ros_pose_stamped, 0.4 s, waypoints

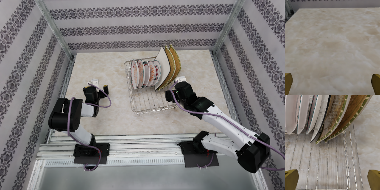R 266 -179 194, 77 13 -62, 16 -99 -1, 79. L 384 308 80, 92 13 -38, 11 -99 -6, 93. Camera -196 -2 939, 51 1 -86, -2 -100 -2
right_pose: {position: {x: 0.2664, y: -0.1790, z: 0.1942}, orientation: {x: -0.898, y: -0.071, z: -0.433, w: 0.039}}
right_gripper: {position: 0.0787}
left_pose: {position: {x: 0.3840, y: 0.3084, z: 0.0802}, orientation: {x: -0.831, y: -0.030, z: -0.553, w: 0.057}}
left_gripper: {position: 0.0930}

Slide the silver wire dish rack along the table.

right_pose: {position: {x: 0.1896, y: -0.1251, z: 0.1545}, orientation: {x: -0.976, y: -0.081, z: -0.203, w: 0.009}}
right_gripper: {position: 0.0749}
